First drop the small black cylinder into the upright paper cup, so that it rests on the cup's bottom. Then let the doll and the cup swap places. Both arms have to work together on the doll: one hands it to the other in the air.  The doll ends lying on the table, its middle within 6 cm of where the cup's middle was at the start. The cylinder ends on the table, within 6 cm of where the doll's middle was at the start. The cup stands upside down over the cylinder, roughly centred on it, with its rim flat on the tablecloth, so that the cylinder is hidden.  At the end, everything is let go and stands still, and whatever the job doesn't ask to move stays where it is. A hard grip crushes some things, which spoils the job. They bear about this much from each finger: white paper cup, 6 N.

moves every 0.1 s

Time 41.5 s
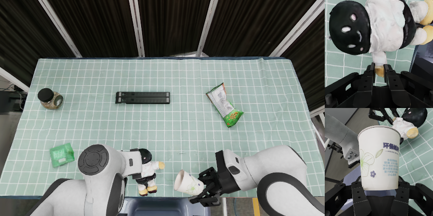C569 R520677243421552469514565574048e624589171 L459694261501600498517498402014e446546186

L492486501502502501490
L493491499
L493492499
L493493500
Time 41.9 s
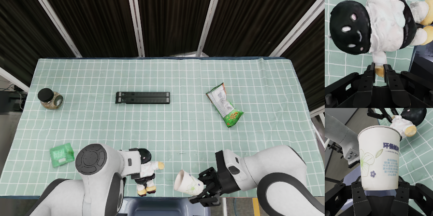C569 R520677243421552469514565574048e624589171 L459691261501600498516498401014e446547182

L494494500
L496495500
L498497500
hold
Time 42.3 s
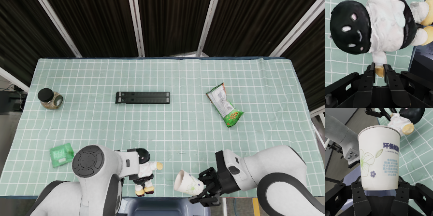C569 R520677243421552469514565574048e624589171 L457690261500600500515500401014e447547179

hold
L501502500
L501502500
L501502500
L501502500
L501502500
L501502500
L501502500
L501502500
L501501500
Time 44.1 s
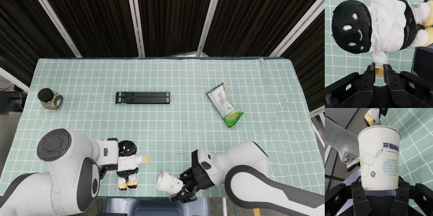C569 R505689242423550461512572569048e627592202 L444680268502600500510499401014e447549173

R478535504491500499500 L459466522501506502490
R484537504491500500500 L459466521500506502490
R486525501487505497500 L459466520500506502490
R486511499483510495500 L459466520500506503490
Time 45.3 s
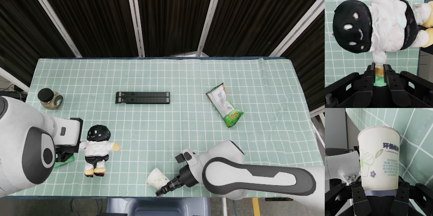C569 R493701242423547456544588516048e620597228 L422663280501600501501501400013e448548176

R483487500476515486500 L496496502
R484485502476514486500e488486510 L497497502
R484484503476514486500 L498498501
R484484504476514486500
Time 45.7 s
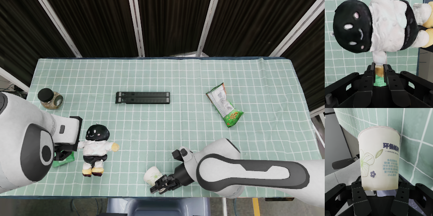C569 R489698243423546456556582489048e617594232 L421662281500600500500500400013e448548176

R484486507477515486500
R484487509477515485500
R484489510476514485500
R484490511476514485500
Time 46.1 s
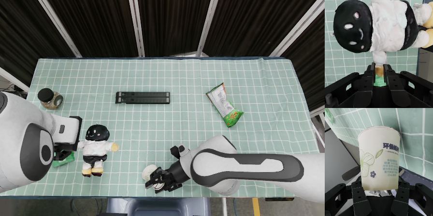C569 R485695246423546456562569464048e613591235 L421662281500600500500500400013e448548177

R483488511476514485500 Le506502499
R482486510476514486500 Le506502500
R482485510476514486500
R482485510476514486500
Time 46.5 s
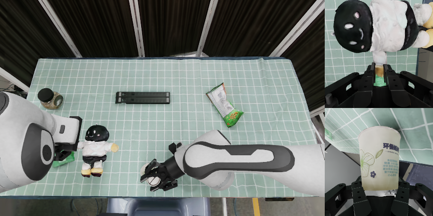C569 R480692249423546457563550441048e608587238 L420662281499600499500499400013e448548177

R483485510476514486500 L502499501
R483486510476514486500 L502499501
R487489507482510489500 L502499500
R489490506483509490500
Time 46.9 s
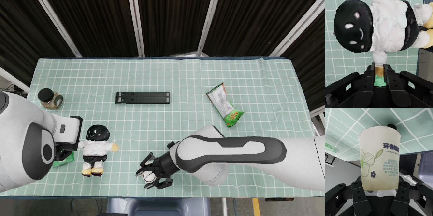C569 R476689253423547457560530426048e603584241 L421662281500600499500499400013e449548177

R490491506484508491500
R490491506484508491500
R492491503487506494500
R492491502488505494500
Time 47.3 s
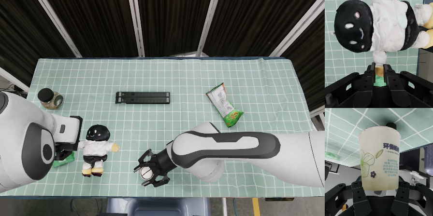C569 R474689255423548458555517419048e599582242 L421662281501600500500500400013e449548177

R492491502487505494500
R492491503486506494500
R491491503486506494500
R492492502488505495500
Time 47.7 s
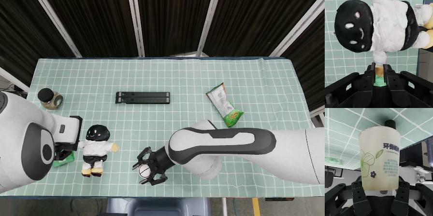C569 R472688257423548458552508415048e597581243 L421661281500600500500500400013e449548177

R494492499491503496500
R496493498494501498500
R498493497495500499500
R498493496495500499500
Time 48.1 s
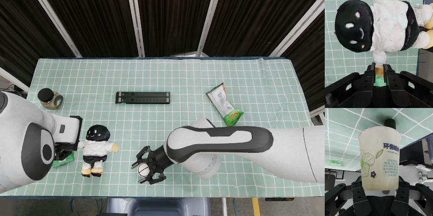C569 R471688258423548458550503413048e596580244 L421661281500600500500500400013e449548177

R498493496495500499500
R498494497497500499500
R499496498e502500499
R500498499e502501499
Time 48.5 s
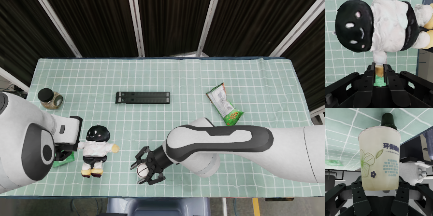C569 R471686257424547456550500413048e595579244 L421662281500600500500500400013e449548177

hold
hold
hold
hold
hold
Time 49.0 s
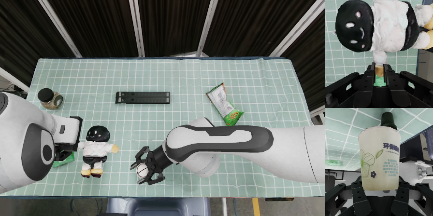C569 R471686257424548456550499413048e595579244 L421662281500600500500500400013e449548177

hold
hold
hold
R499500498
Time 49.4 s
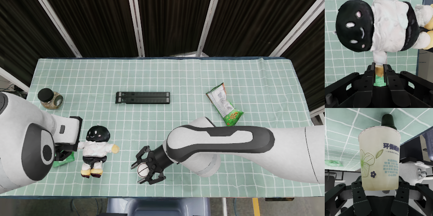C569 R471686257424548456550500413048e596579243 L421662281500600500500500400013e449548176

R499500498
R499500498
hold
hold
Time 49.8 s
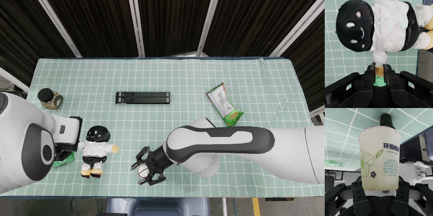C569 R471686257424548456550500414048e596579243 L421662281500600500500500400013e449548176

hold
hold
R507500499498501503500
R515501497496501505500
R514501497497500505500
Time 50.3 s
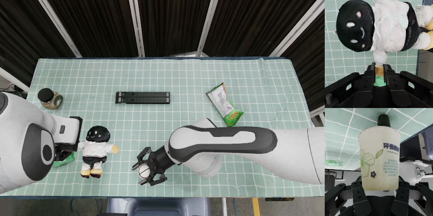C569 R473686256423546455550498413048e597580243 L421662281500600500500500400013e449548176

R511501498498500504500
R504509499500500504500
R500517499
R499523499
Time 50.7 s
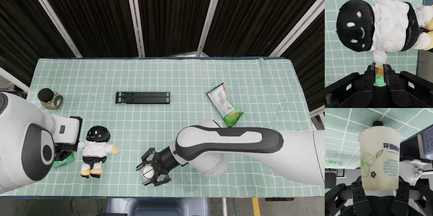C569 R476688256422543455549497413048e601583242 L421662281500600500500500400013e449548176

R497526500
R496524504
R495521506
R495515507
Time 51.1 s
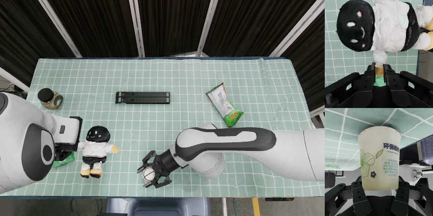C569 R476694254422541454549497413048e601587245 L421662281500600500500500400013e449548176

R496511508503500500500
R496508508503500500500
R497507508503499500500
R498506507503499500500
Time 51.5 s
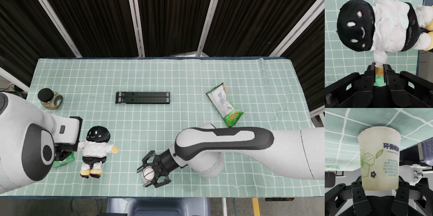C569 R475694254421541454549497413048e600588246 L421662281500600500500500400013e449548176

R498506507503499500500
R498505505503500500528
R498504504502500499528
R499503502501500499524
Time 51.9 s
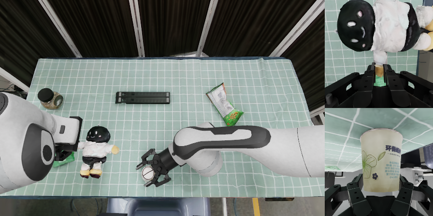C569 R475696256422543454550499413064e599588247 L421662281500600500500500400013e449548176

R500501501500500500516
R501499500500501500508
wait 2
R501498499
R501498499
R501498499
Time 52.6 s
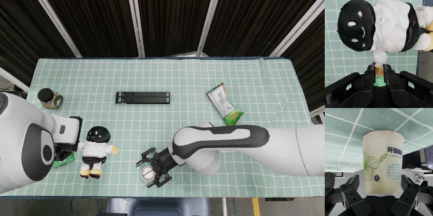C569 R475697256422543455550499413076e599588248 L421662281500600500500500400013e449548176

R501498499
R501498498
R505485501
R509471504
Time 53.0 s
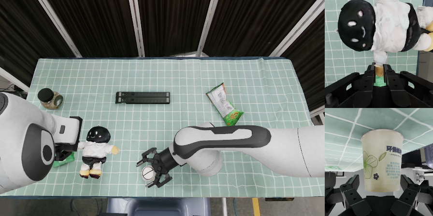C569 R475695257421542456549500413076e600588246 L421662281500600500500500400013e449548176

R514461509500500499500
R521457511500500496500
R525459515500504490500
R526463517500508485500e491444449
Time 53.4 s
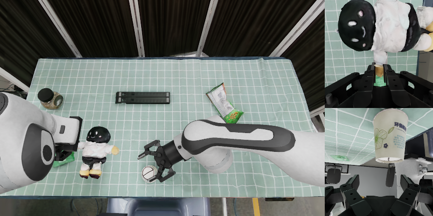C569 R477684262419541459546502411076e603582239 L421662281500600500500500400013e449548176

R527466518500511481476e483441446
R527470517500512479476
R525472519501514477480
R524475520501515476489
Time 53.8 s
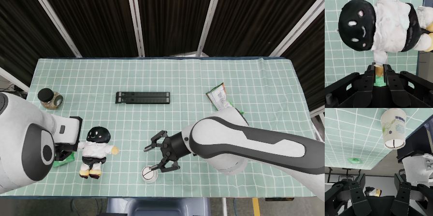C569 R484669271421554473532499405053e601567221 L421662281500600500500500400013e449548176

R518476521501516475500
R512476520501518474500
R500476518501518475500
R490475516501518477500
